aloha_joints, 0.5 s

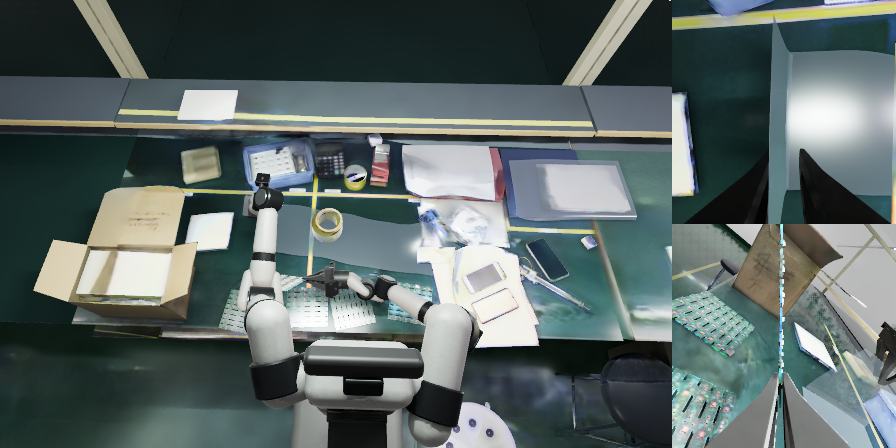R joints -13 25 -56 -84 -20 -42 -18, 322 144 115, 3 100 -5, 80 1 60, 4. L joints -19 11 2 -94 -37 88 -51, 558 295 126, 35 2 -94, -7 -100 -4, 19. Camera -93 33 1268, 47 2 -88, 1 -100 -1
[-0.329, 0.193, 0.031, -1.642, -0.641, 1.533, -0.893, 0.21, -0.219, 0.438, -0.980, -1.459, -0.345, -0.736, -0.309, 0.04]

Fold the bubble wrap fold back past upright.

[-0.331, 0.206, 0.040, -1.645, -0.624, 1.537, -0.918, 0.20, -0.242, 0.406, -1.063, -1.370, 0.301, -0.648, -0.713, 0.00]
